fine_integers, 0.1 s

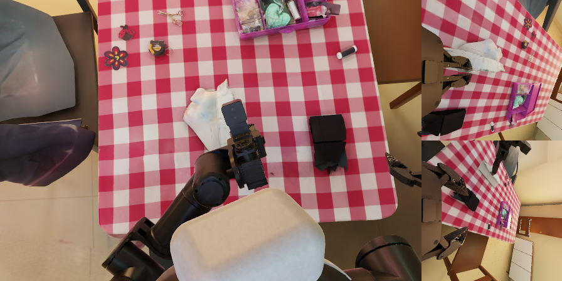R 266 -447 201, 74 31 -59, 39 -92 0, 92. L 378 -95 98, 53 -9 -84, 12 -98 19, 9. Camera 143 28 1093, 21 -3 -98, -15 -99 0
26581,-44721,20066,-26008,-5251,-13206,9240,37818,-9480,9825,28696,2541,8211,915

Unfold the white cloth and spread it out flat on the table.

26581,-44722,20066,-26008,-5251,-13206,9240,37306,-11982,6191,29418,2096,8482,0
